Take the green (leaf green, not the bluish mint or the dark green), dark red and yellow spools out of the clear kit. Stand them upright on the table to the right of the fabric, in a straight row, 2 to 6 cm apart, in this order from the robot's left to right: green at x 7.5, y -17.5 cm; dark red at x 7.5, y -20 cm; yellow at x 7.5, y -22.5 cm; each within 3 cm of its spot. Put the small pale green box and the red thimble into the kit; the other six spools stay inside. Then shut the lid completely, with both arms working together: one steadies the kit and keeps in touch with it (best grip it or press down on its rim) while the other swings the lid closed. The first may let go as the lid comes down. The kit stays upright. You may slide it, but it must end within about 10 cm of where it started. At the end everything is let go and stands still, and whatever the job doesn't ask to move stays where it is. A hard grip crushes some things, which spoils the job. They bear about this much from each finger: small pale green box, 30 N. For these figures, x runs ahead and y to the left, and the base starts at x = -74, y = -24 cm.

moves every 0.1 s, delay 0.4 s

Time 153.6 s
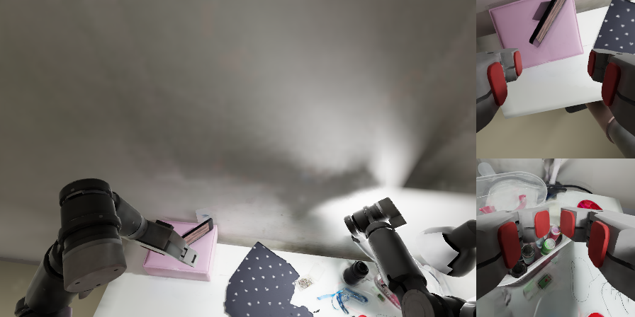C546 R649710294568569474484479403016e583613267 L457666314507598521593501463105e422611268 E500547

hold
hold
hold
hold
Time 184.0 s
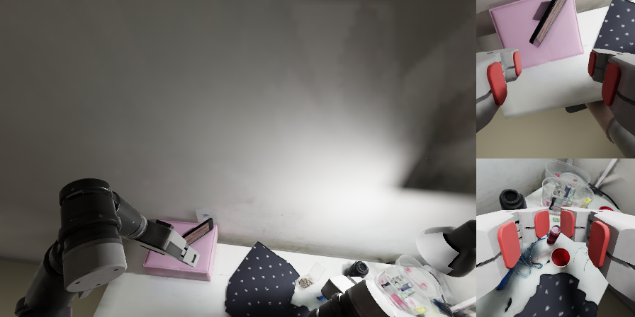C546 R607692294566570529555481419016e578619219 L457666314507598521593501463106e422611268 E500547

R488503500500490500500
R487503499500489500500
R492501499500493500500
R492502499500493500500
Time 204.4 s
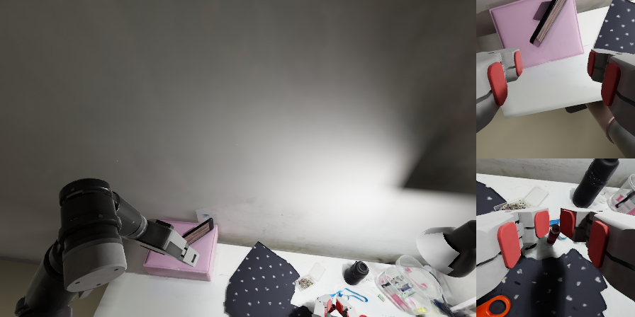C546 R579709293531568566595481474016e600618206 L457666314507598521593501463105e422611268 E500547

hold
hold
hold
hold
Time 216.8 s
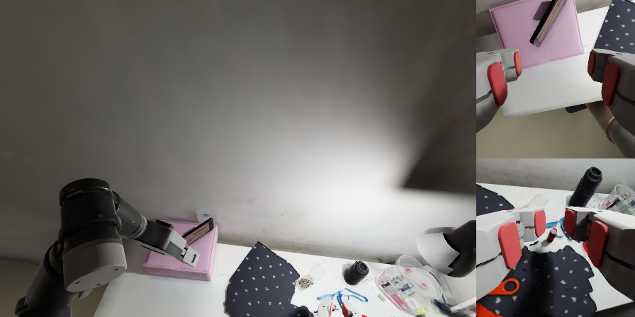C546 R577697288531568566595482475032e601616201 L457666314507598521593501463104e422611268 E500547

hold
hold
hold
hold
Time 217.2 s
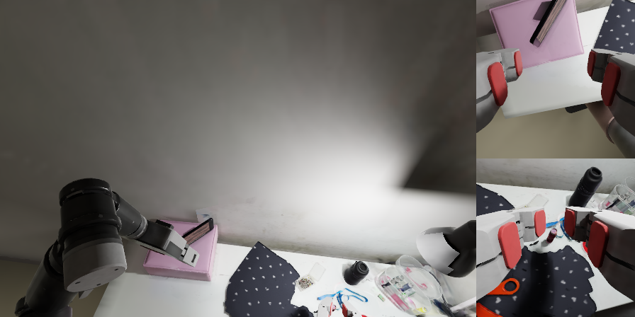C546 R577697288531568566595482475032e601616201 L457666314507598521593501463105e422611268 E500547

hold
hold
hold
hold
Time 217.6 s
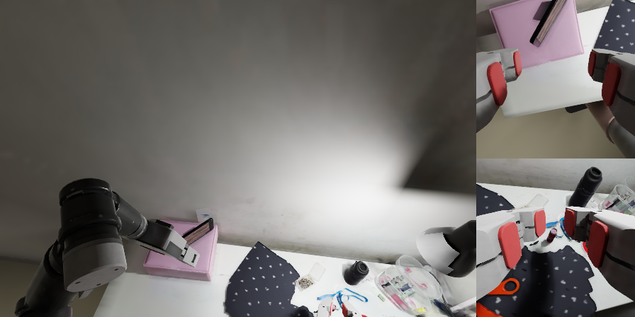C546 R577697288531568566595482475032e601616201 L457666314507598521593501463106e422611268 E500547

hold
hold
hold
hold
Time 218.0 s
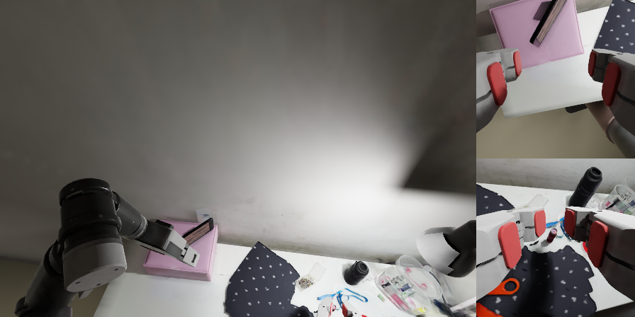C546 R576697288531568566595482475032e601616201 L457666314507598521593501463105e422611268 E500547

hold
hold
hold
hold
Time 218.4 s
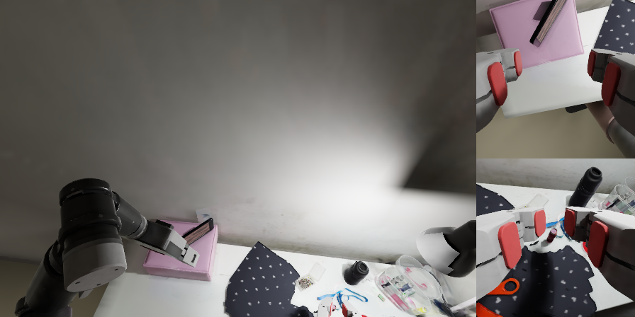C546 R576697288531568566595482475032e601616201 L457666314507598521593501463104e422611268 E500547

hold
hold
hold
hold
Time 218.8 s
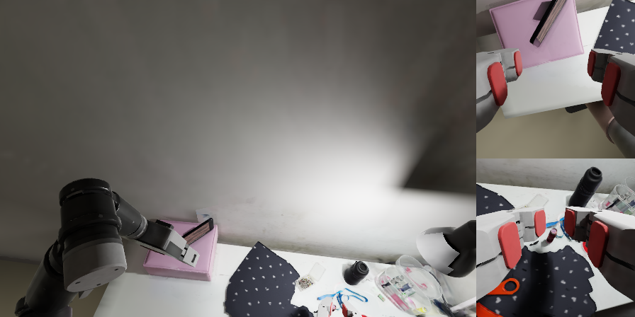C546 R576697288531568566595482475032e601616201 L457666314507598521593501463105e422611268 E500547

hold
hold
hold
hold
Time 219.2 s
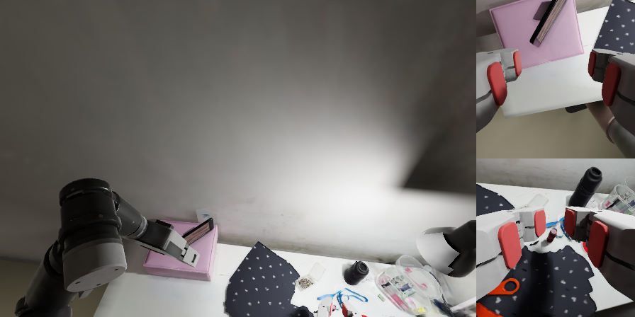C546 R576697288531568566595482475032e601616201 L457666314507598521593501463105e422611268 E500547

hold
hold
hold
hold
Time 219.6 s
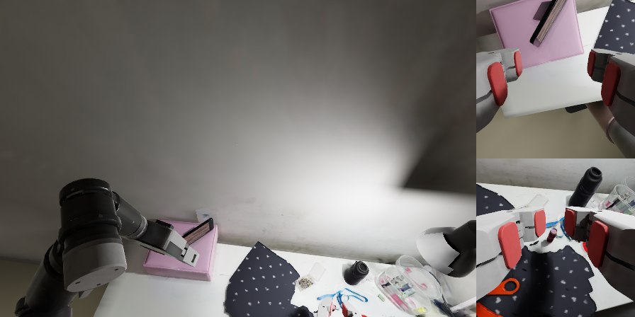C546 R576697288531568566595482475032e601616201 L457666314507598521593501463105e422611268 E500547

hold
hold
hold
hold
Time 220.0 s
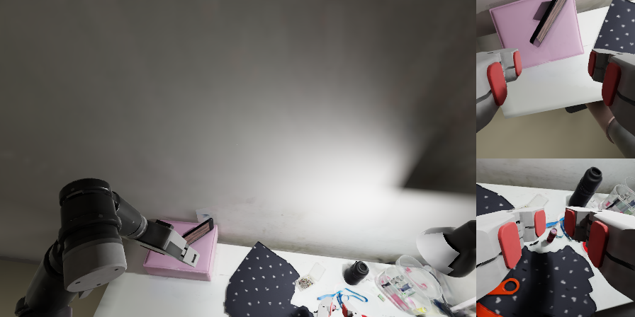C546 R576697288531568566595482475032e601616201 L457666314507598521593501463106e422611268 E500547

hold
hold
hold
hold
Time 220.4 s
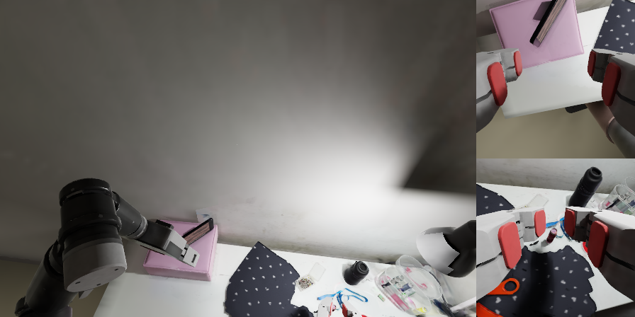C546 R577697288531568566595482475032e601616201 L457666314507598521593501463104e422611268 E500547

hold
hold
hold
hold
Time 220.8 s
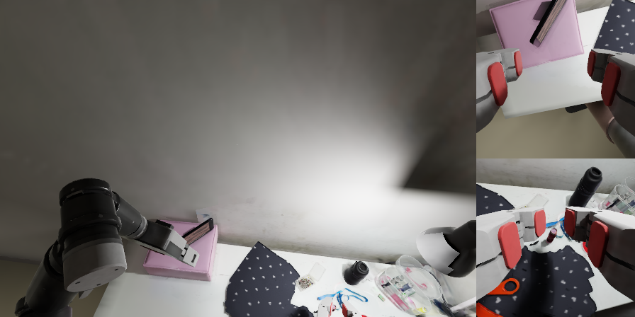C546 R577697288531568566595482475032e601616201 L457666314507598521593501463105e422611268 E500547

hold
hold
hold
hold
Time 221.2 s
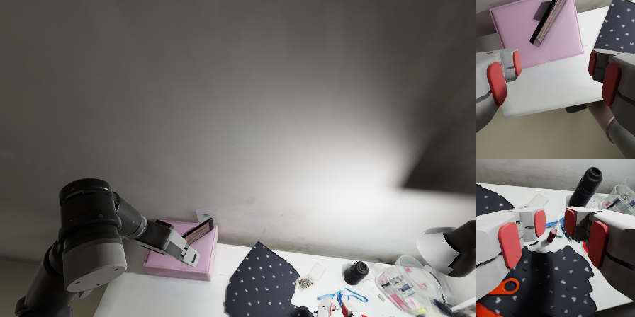C546 R577697288531568566595482475032e601616201 L457666314507598521593501463105e422611268 E500547

hold
hold
hold
hold
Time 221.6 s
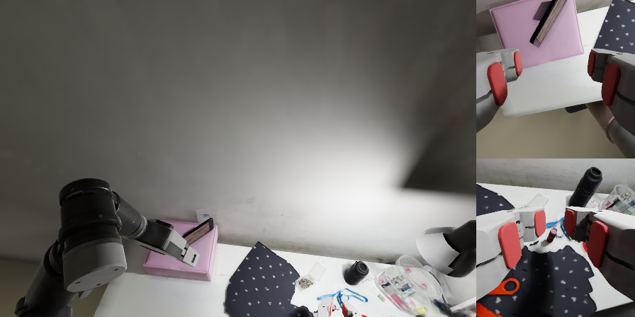C546 R577697288531568566595482475032e601616201 L457666314507598521593501463104e422611268 E500547

hold
hold
hold
hold
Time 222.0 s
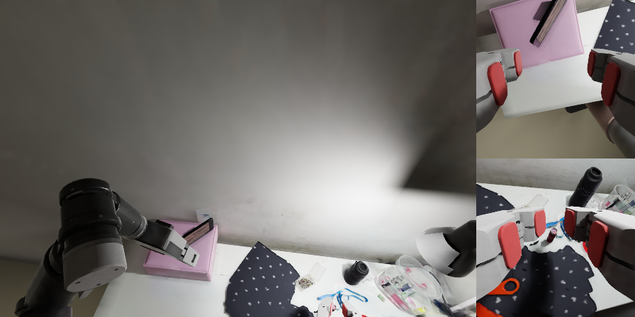C546 R577697288531568566595482475032e601616201 L457666314507598521593501463105e422611268 E500547

hold
hold
hold
hold
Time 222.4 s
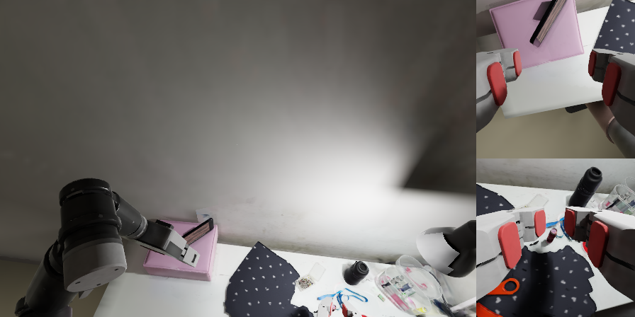C546 R577697288531568566595482475032e601616201 L457666314507598521593501463105e422611268 E500547

hold
hold
hold
hold
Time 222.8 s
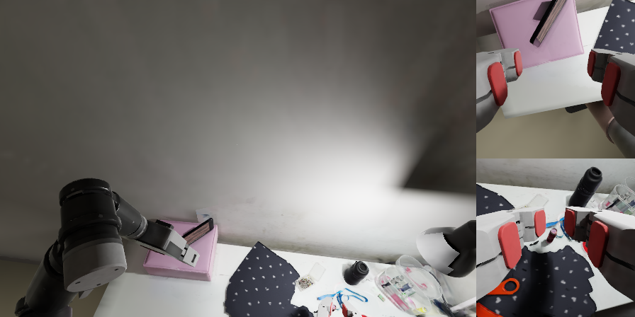C546 R577697288531568566595482475032e601616201 L457666314507598521593501463105e422611268 E500547

hold
hold
hold
hold
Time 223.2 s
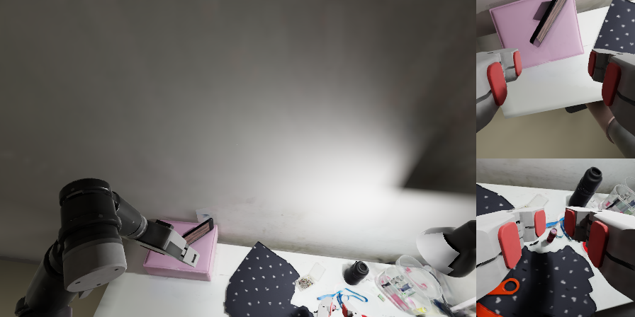C546 R576697288531568566595482475032e601616201 L457666314507598521593501463106e422611268 E500547

hold
hold
hold
hold
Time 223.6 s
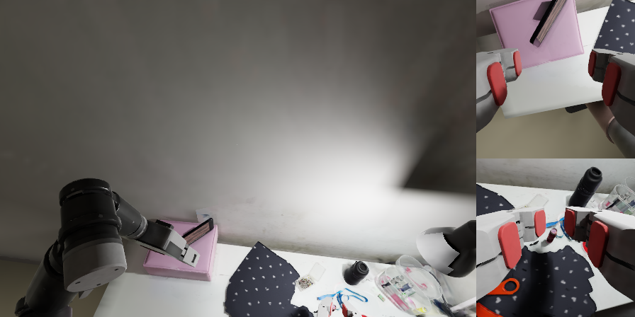C546 R576697288531568566595482475032e601616201 L457666314507598521593501463105e422611268 E500547

hold
hold
hold
hold
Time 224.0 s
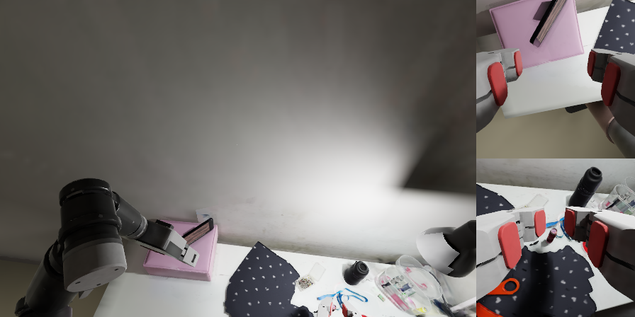C546 R576697288531568566595482475032e601616201 L457666314507598521593501463105e422611268 E500547

hold
hold
hold
hold
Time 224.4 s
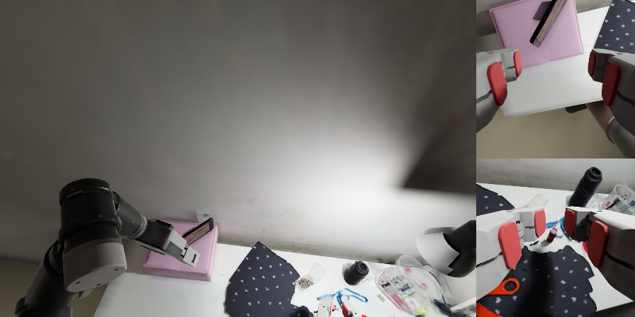C546 R576697288531568566595482475032e601616201 L457666314507598521593501463106e422611268 E500547

hold
hold
hold
hold
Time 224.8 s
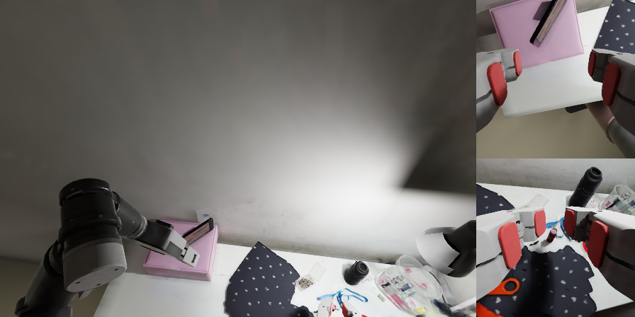C546 R576697288531568566595482475032e601616201 L457666314507598521593501463105e422611268 E500547

hold
hold
hold
hold
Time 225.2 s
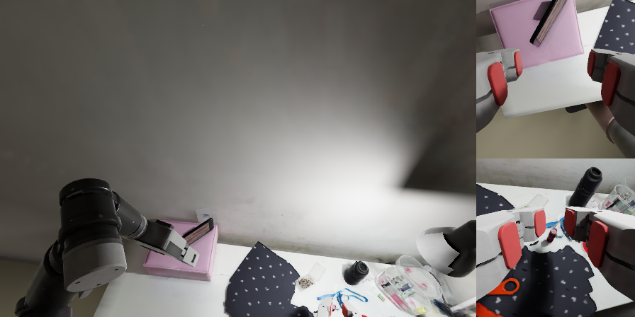C546 R576697288531568566595482475032e601616201 L457666314507598521593501463105e422611268 E500547

hold
hold
hold
hold
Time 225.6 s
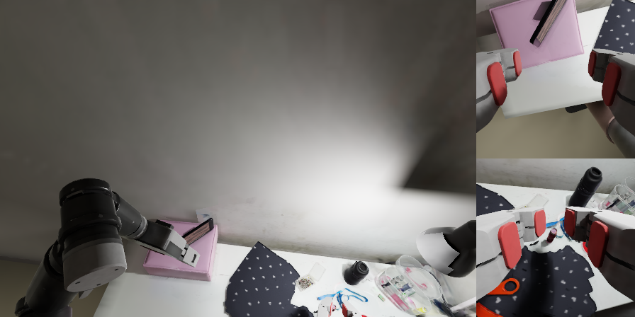C546 R576697288531568566595482475032e601616201 L457666314507598521593501463106e422611268 E500547

hold
hold
hold
hold
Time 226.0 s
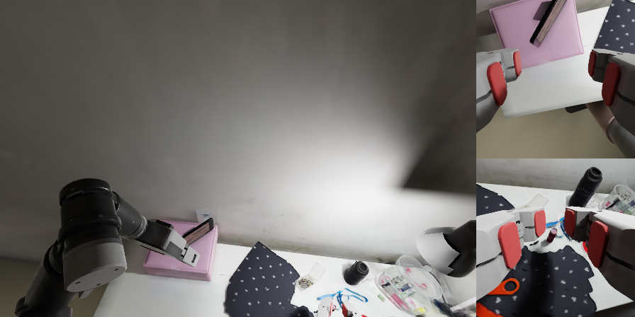C546 R576697288531568566595482475032e601616201 L457666314507598521593501463105e422611268 E500547

hold
hold
hold
hold
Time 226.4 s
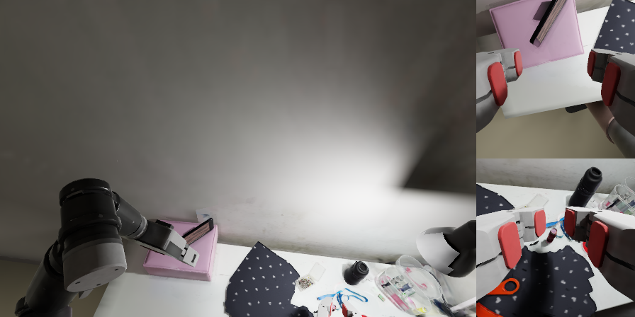C546 R576697288531568566595482475032e601616201 L457666314507598521593501463105e422611268 E500547

hold
hold
hold
hold
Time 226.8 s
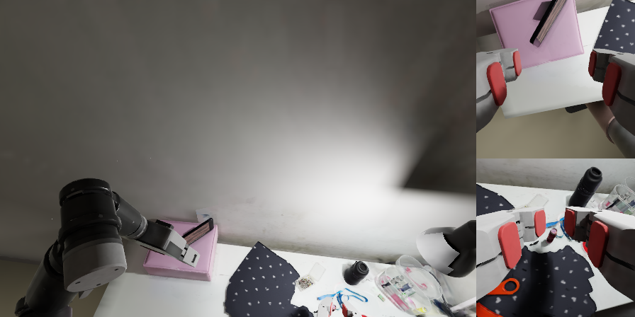C546 R576697288531568566595482475032e601616201 L457666314507598521593501463105e422611268 E500547

hold
hold
hold
hold
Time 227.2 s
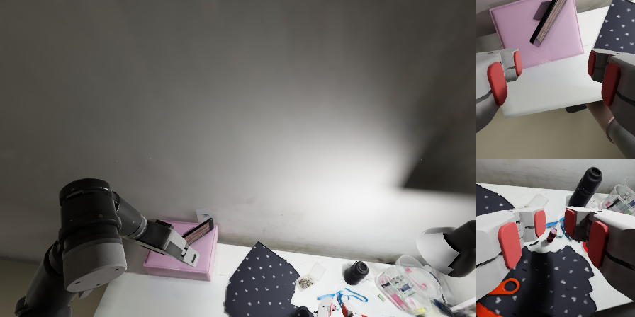C546 R576697288531568566595482475032e601616201 L457666314507598521593501463104e422611268 E500547

hold
hold
hold
hold
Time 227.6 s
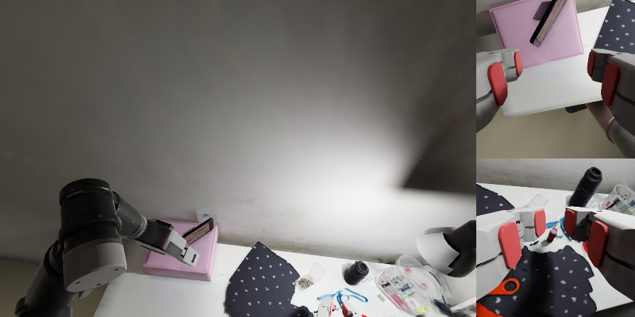C546 R576697288531568566595482475032e601616201 L457666314507598521593501463105e422611268 E500547

hold
hold
hold
hold
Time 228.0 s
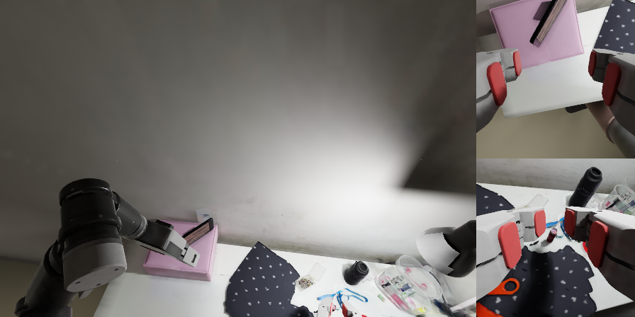C546 R576697288531568566595482475032e601616201 L457666314507598521593501463105e422611268 E500547

hold
hold
hold
hold
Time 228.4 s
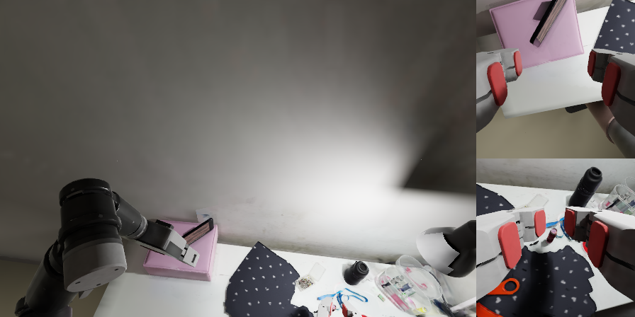C546 R576697288531568566595482475032e601616201 L457666314507598521593501463104e422611268 E500547

hold
hold
hold
hold
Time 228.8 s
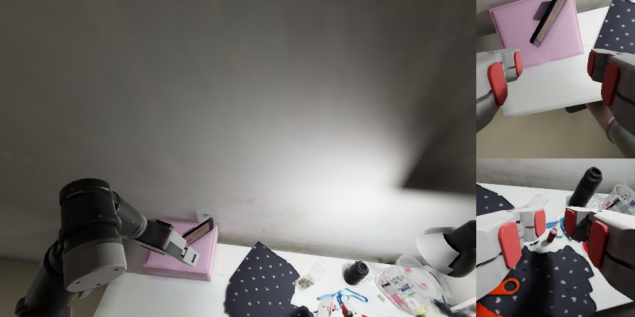C546 R576697288531568566595482475032e601616201 L457666314507598521593501463105e422611268 E500547

hold
hold
hold
hold
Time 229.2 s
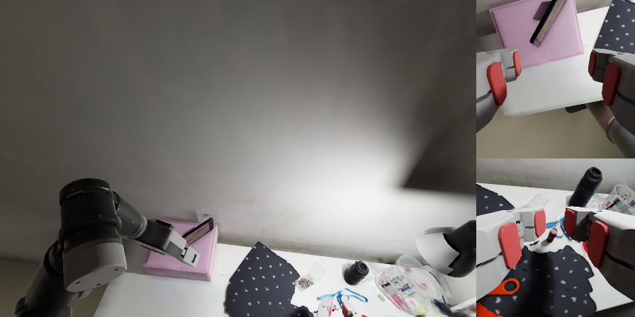C546 R576697288531568566595482475032e601616201 L457666314507598521593501463105e422611268 E500547

hold
hold
hold
hold
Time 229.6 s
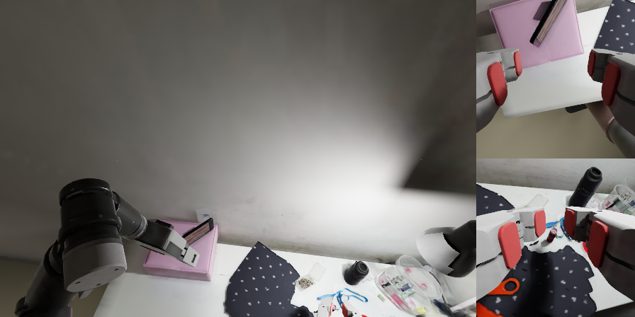C546 R576697288531568566595482475032e601616201 L457666314507598521593501463104e422611268 E500547

B500499494
B499497489
B498495484
B498493481
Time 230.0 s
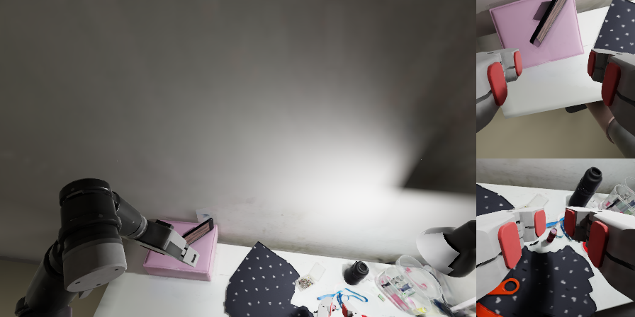C546 R576697288531568566595482475032e601616201 L457666314507598521593501463105e422611268 E500547

B497492480
B497492479
B498492479
B498492479
